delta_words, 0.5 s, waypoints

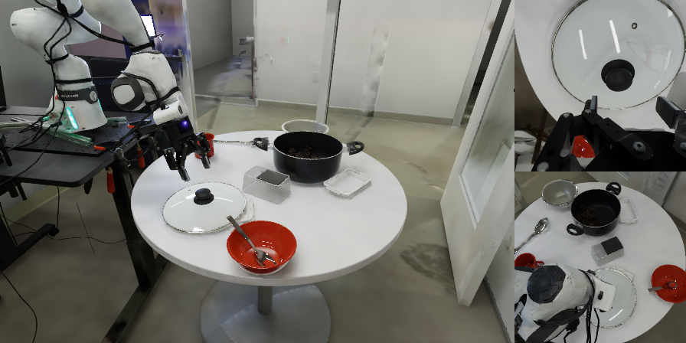R -169 430 769, 32 93 -17, 58 -5 81, 74. Camera 549, 0 48 88, 100 0 0

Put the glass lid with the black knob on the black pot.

R right 10 down 64 near 6 tipaway 0 open 1
